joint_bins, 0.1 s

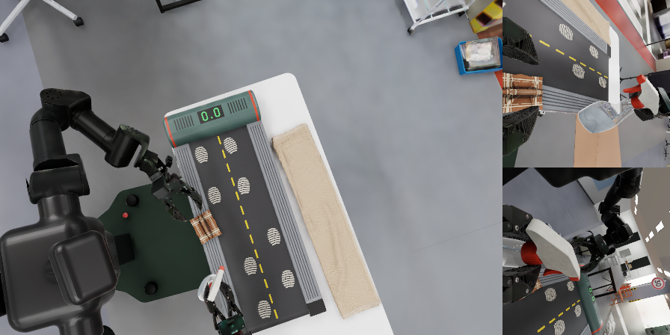R joints 73 -103 -43 -103 -79 -13 71, 318 -177 262, -20 96 -20, 93 12 -34, 29. L joints 22 60 1 -152 30 37 -28, 299 60 203, 32 -79 -52, -94 -31 -12, 59. Camera 490 21 1477, 4 12 -99, 97 -25 1

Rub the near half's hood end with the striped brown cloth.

135 128 127 138 127 105 134 0 111 123 110 134 126 137 126 162
